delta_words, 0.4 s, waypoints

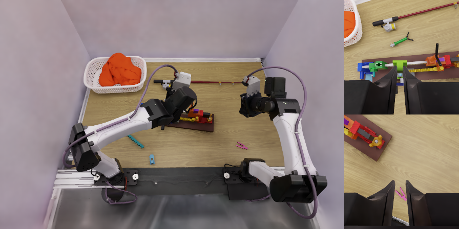R 321 727 435, -29 76 58, 90 0 44, 18. L 17 675 467, 12 44 89, 97 13 -19, 10. Camera 938, 0 87 49, 100 -1 0

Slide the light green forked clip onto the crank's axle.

R right 0 tipaway 0 open 1 L left 18 down 107 near 21 tipaway 10 ccw 2 tipright 9 close 10
